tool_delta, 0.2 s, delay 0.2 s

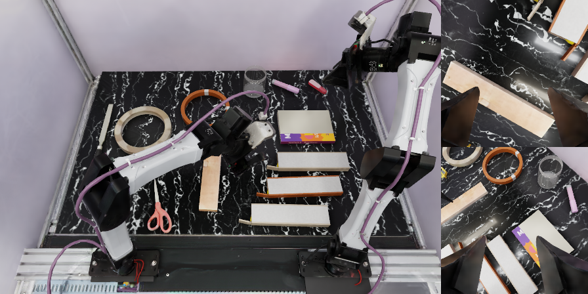R 286 596 594, -75 44 48, 59 14 80, 62. L 45 798 458, 49 80 35, 44 13 -89, 87. Camera 949, -1 85 52, 100 2 0

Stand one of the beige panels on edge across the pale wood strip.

R510490495508509497499 L516552514485497512500
